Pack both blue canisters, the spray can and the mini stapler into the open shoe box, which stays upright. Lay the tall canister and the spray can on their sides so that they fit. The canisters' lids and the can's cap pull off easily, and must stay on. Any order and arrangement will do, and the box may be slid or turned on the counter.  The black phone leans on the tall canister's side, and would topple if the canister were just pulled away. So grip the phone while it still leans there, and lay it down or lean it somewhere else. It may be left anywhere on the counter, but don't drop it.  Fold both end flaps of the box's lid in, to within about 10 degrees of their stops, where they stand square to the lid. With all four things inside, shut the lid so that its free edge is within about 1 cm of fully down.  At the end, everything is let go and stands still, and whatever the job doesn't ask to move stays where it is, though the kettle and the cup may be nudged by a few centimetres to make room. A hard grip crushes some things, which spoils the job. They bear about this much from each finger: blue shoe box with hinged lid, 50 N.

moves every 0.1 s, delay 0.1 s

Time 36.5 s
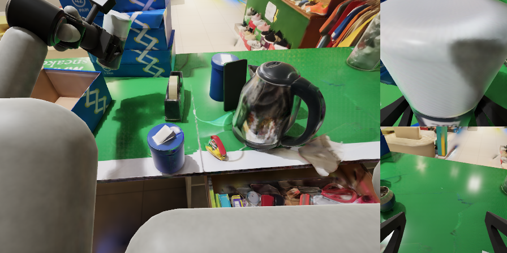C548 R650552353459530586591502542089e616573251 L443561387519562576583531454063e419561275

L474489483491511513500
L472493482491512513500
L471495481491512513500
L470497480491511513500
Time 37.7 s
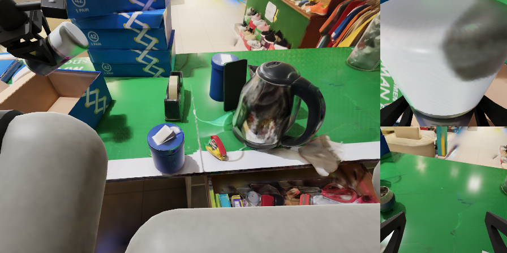C548 R650552353459530586591502542089e616573251 L412558363511593534526530408063e411513255

L471510482492512512500
L472517481491511511500
L473519483491510511500
L477524487493508510500
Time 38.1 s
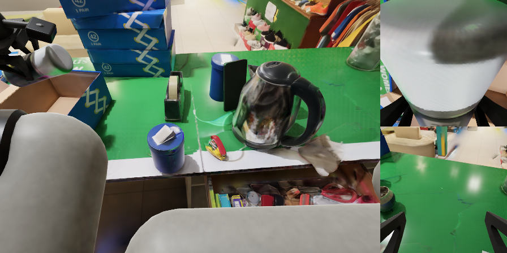C548 R650552353459530586591502542089e616573251 L402563355501598521505521402063e412509255

L480531488493507508500
L486537491495505505500
L489539495497504504500
L494526498498502502500
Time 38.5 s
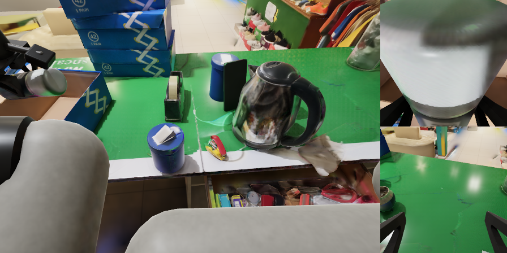C548 R650552353459530586591502542089e616573251 L394576351491599512493512401063e412512256

L498525502
L499529504500501501500
L499530503
L500532501
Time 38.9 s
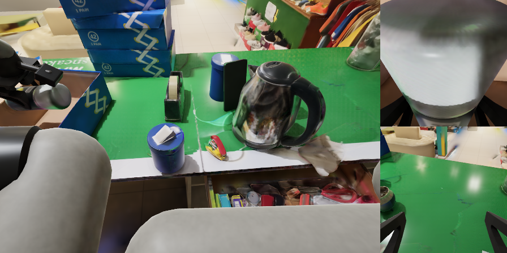C548 R650552353459530586591502542089e616573251 L393584351490599511491510401063e410518257

L500527503
L501522503
L501519501
L500517499
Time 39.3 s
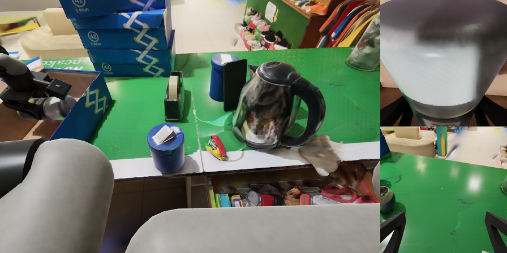C548 R650552353459530586591502542089e616573251 L393595353490599511490510401063e408529258

L501512500e499512499
L501510500e499508500
L501501505
L498498506503499500500
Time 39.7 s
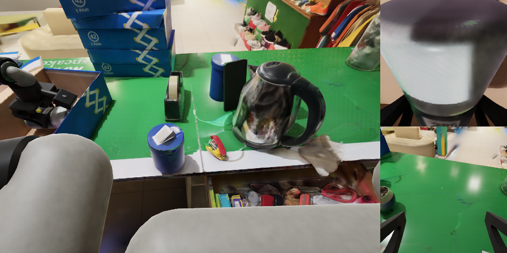C548 R650552353459530586591502542089e616573251 L394601352491599510490509401063e407535257

L498505501
L498507501e500513499
L499507501e500512499
L499505499
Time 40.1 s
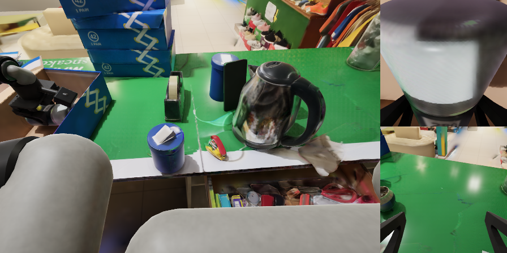C548 R650552353459530586591502542089e616573251 L394601354491599512490511401063e407537257

L499503498
L499503499
L499502499
L498502499
L499502499
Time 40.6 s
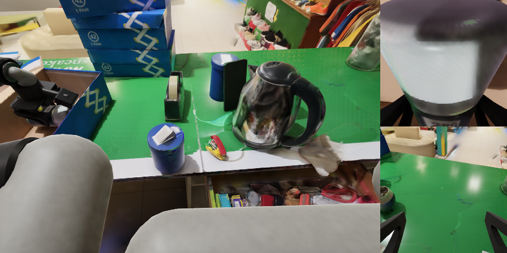C548 R650552353459530586591502542089e616573251 L394601353491599512490511401063e407538257

hold
hold
hold
hold
L500500500500500500514
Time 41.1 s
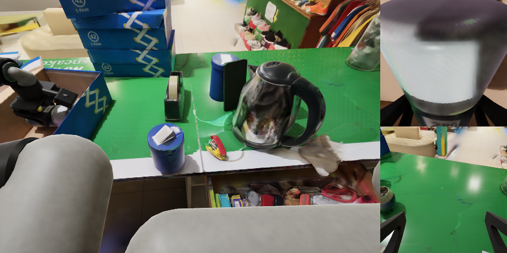C548 R650552353459530586591502542089e616573251 L394601353491599512491511401063e407538257

L500499500500500500510
L500499500500500500506
hold
hold
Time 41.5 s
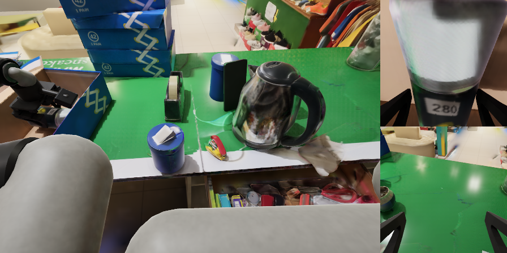C548 R650552353459530586591502542089e616573251 L393601353490599512491511401073e407537257

hold
L498490499
L496482499
L491463498
L489450497
L491446495500500500500
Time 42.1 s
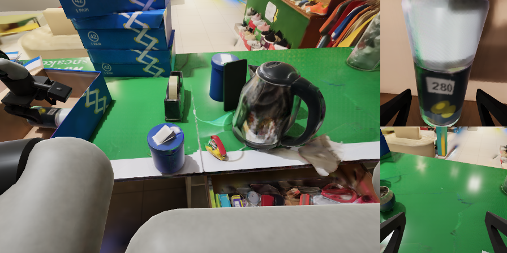C548 R650552353459530586591502542089e616573251 L392594351492599511492510401073e408528257

L499450496502499496500
L512463491501499491517
L519470488501498487517
L526474488502498485510
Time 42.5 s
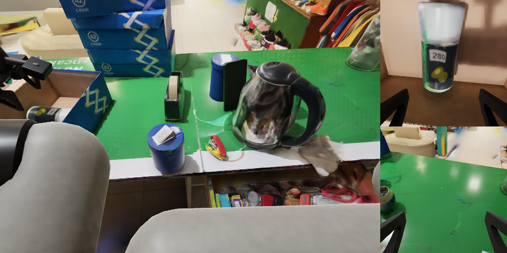C548 R650552353459530586591502542089e616573251 L394578348502599511496511401083e412512255

L529477488502498484500
L520485494502500490500
L520487493502499490500
L529487488501498485500
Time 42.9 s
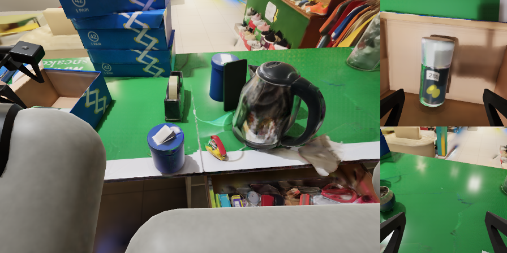C548 R650552353459530586591502542089e616573251 L404572344521597513502513401088e415504252

L521489492501499490500
L521488493502499491500
L529492488502498486500
L524494490501499489500
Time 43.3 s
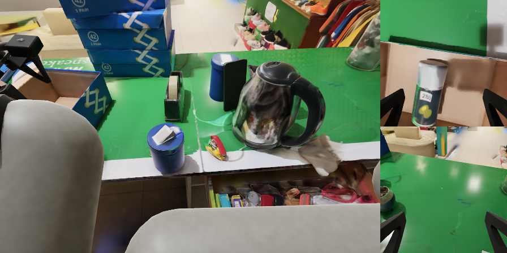C548 R650552353459530586591502542089e616573251 L413570339537592514508512401088e417500248

L523494491502499490500
L530495487502498487500
L525498488501499489500
L524499490502499489500
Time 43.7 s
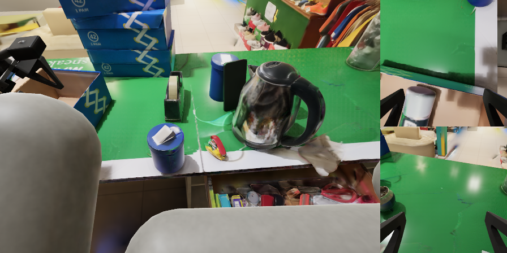C548 R650552353459530586591502542089e616573251 L424570334552584516512511401088e419497244

L530499488503498487500
L528502486501498488500
L527502487501499489500
L529502487502498488500
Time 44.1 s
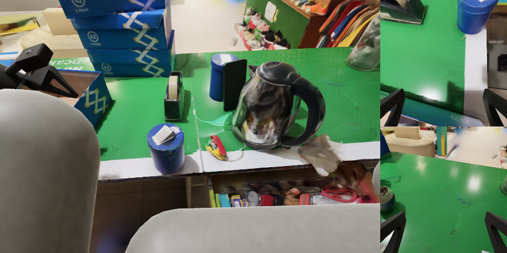C548 R650552353459530586591502542089e616573251 L435571329565574519517510402088e420495242

L530504486501498488500
L529504487501498488500
L530503486502498487500
L529504486502498488500
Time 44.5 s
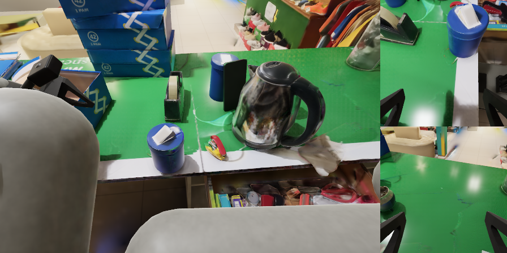C548 R650552353459530586591502542089e616573251 L449575322577560522522507403088e421495240

L527508488502498488500
L528513488501498487500
L525516488500498488500
L522517492500499489500
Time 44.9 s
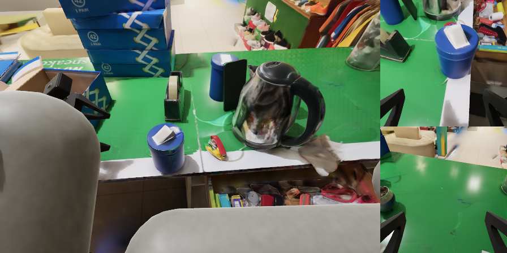C548 R650552353459530586591502542089e616573251 L457578318584548526526505404088e420498241

L516518496501498490500
L514518496500499491500
L510515497500499493500
L508511499501499494500
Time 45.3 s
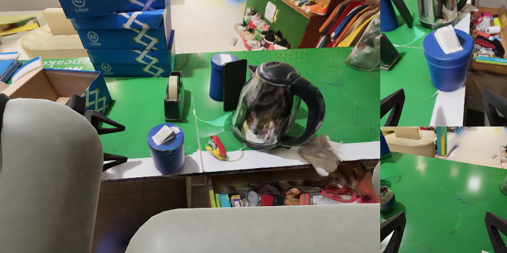C548 R650552353459530586591502542089e616573251 L464585316589537527528502404088e416505244

L505508498500499496500
L504506499500499497500
L504505499
L504506499501499497500
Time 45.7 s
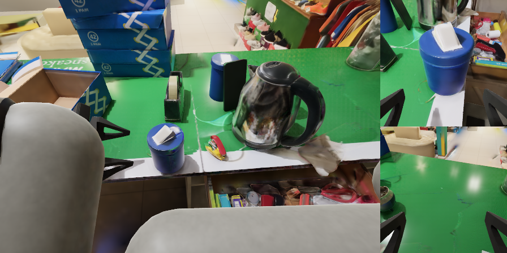C548 R650552353459530586591502542089e616573251 L466589316590532528529501404088e414509246

L504506499501499496500
L504506499500499497500
L504505499500500497500
L502502500
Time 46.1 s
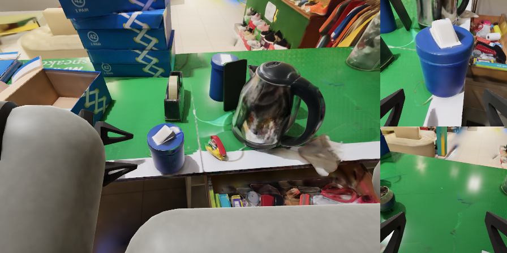C548 R650552353459530586591502542089e616573251 L468591315591529529530500405088e413512247

hold
hold
hold
hold
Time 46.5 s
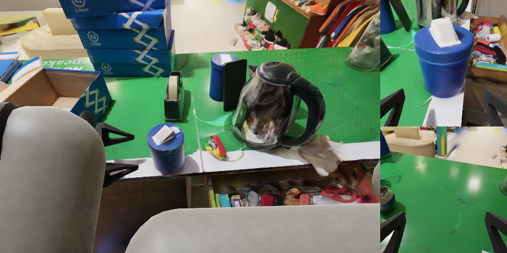C548 R650552353459530586591502542089e616573251 L468592315592528529530500405088e413514248

hold
L506503502
L513505504
L524507507
L529505509
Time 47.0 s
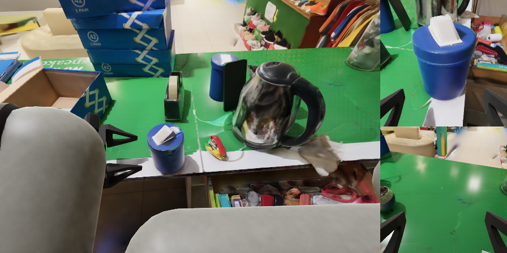C548 R650552353459530586591502542089e616573251 L471594316591528529530500405088e412516249

L524503507
L518501505
L517501505
L517499505
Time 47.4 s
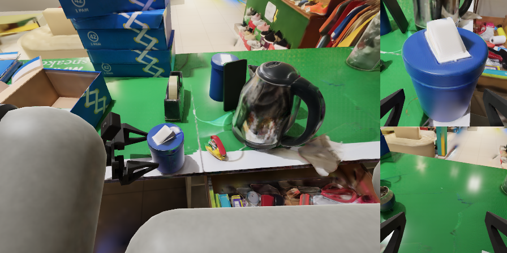C548 R650552353459530586591502542089e616573251 L479595319592528529530500405088e411520250

L513499504
L510499503
L508499503
L508499503
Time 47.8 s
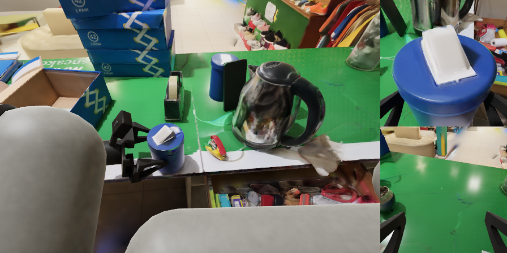C548 R650552353459530586591502542089e616573251 L484596320592527529530500405088e410523251

L508499503
L509498503
L508498503
L505498502501500501494
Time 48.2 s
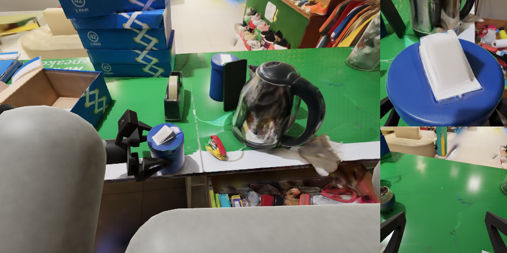C548 R650552353459530586591502542089e616573251 L487596321592527529530500405088e410525252

L502498501501499501494
L501498501500499501488
L501499501500500500488
L501498501500500500494
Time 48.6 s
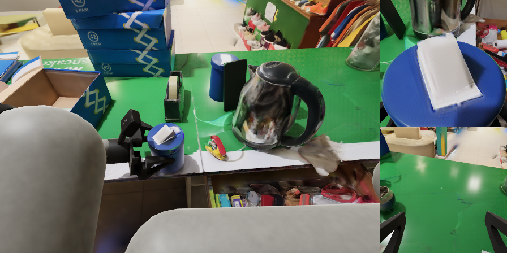C548 R650552353459530586591502542089e616573251 L488596322592527529531501405083e410525252

L500498500500500501494
L500499500500500501494
L501499500500500500504
hold
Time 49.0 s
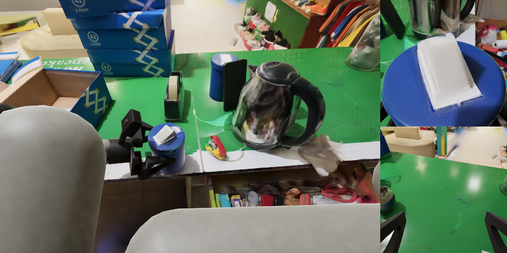C548 R650552353459530586591502542089e616573251 L488596321592528529530500405083e410525252

hold
L499492501
L500484501
L492470502500501504500
L484462502500503508500
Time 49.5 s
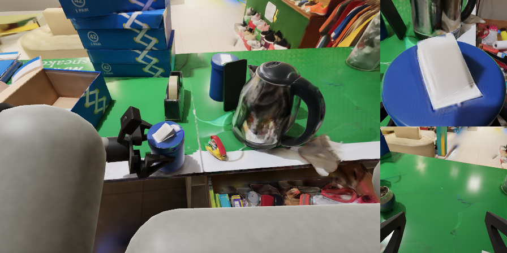C548 R650552353459530586591502542089e616573251 L488593322591529529531500405083e411521250

L471458504500504514500
L465458505500504518500
L462459506500505520500
L462462505500505519500e516473469
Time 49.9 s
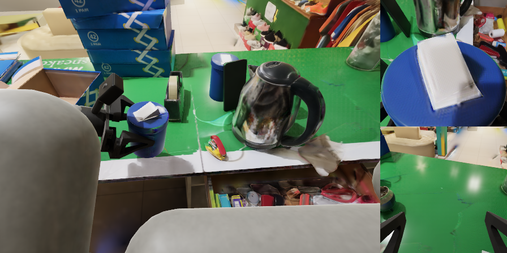C548 R650552353459530586591502542089e616573251 L474576323583551523524504403083e418502241

L462467505499504518500e511484474
L461471507500504518500
L464477506500505518500
L463484504499504518500
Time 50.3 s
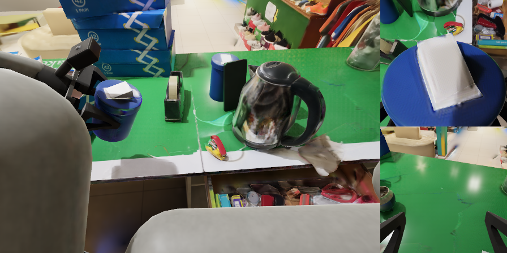C548 R650552353459530586591502542089e616573251 L461566324571568517517506402083e422495234

L473491503499502512500
L474492503499503511500
L468493503498504515500
L473494504500502511500
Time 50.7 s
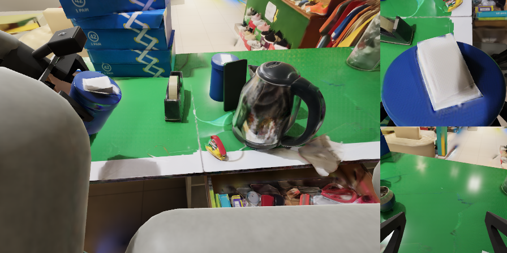C548 R650552353459530586591502542089e616573251 L449563325556582512511507401083e423493233

L476496502499503510500
L468496502498504514500
L473494504499502512500
L475497503498502511500
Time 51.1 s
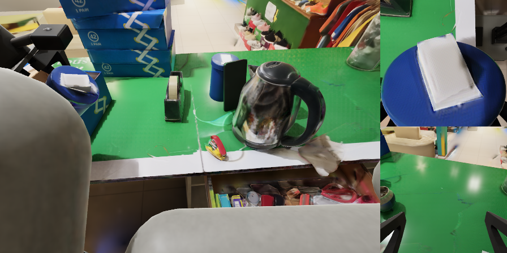C548 R650552353459530586591502542089e616573251 L437561327541591510506508400083e423492234

L468499502498503513500
L471499503499502511500
L472502502498502510500e495505505
L467503503498504511500e494507507
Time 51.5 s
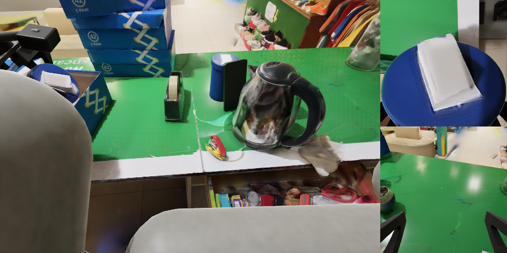C548 R650552353459530586591502542089e616573251 L426561327526596506502506400083e422493236

L468502505499503510500
L470505504499503510500
L466507504499503511500
L464509503498502511500
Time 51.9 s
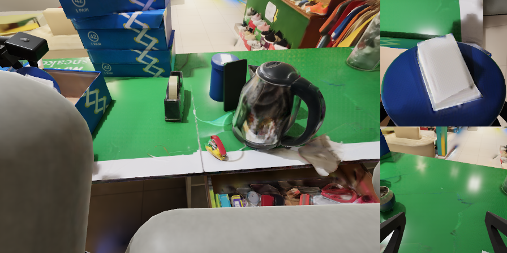C548 R650552353459530586591502542089e616573251 L411563329508600504497504400083e420495239

L466513503498502510500
L468517503498503509500
L474515503499502507500
L480520504500502505500
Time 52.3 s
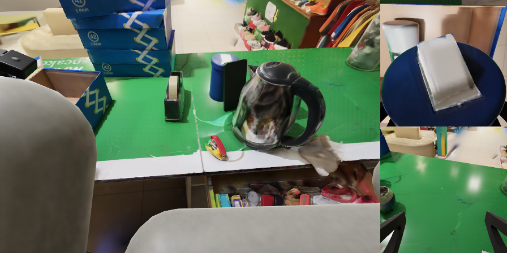C548 R650552353459530586591502542089e616573251 L399568329496600501494501400083e418497242

L482526504500502505500
L487520502500501504500
L494525500
L496530501
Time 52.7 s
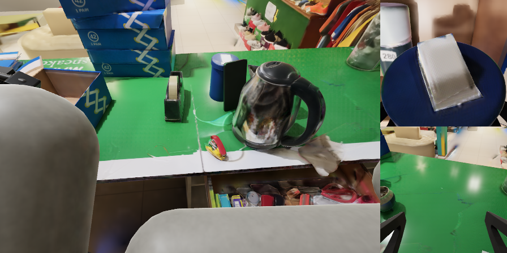C548 R650552353459530586591502542089e616573251 L393578330491600501491500400083e416501245

L497528500
L500528498
L499524499
L499520500
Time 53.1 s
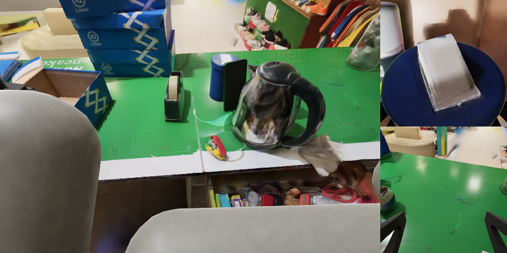C548 R650552353459530586591502542089e616573251 L393589330490600501491500400083e415505248

L499516500
L499513500
L498509500
L498508499
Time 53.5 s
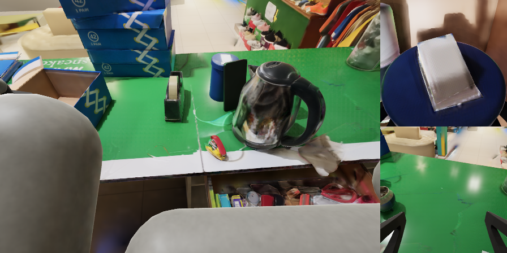C548 R650552353459530586591502542089e616573251 L393594331490600501491500400083e414507249

L498507499
L497508499
L498508500
L498508499
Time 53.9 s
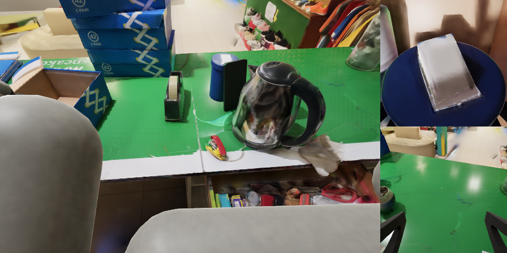C548 R650552353459530586591502542089e616573251 L393597331490600501491500400083e413509250

L497505499
L497502499
L497501500
L497500500
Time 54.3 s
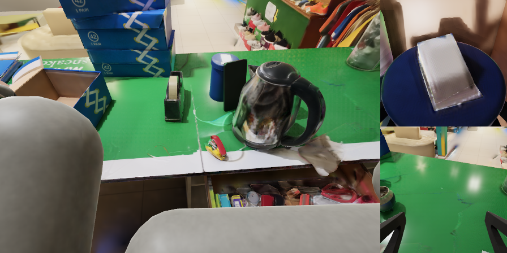C548 R650552353459530586591502542089e616573251 L393599331491600501491500400083e413509250

L497501499
L497501499
L497500500
hold
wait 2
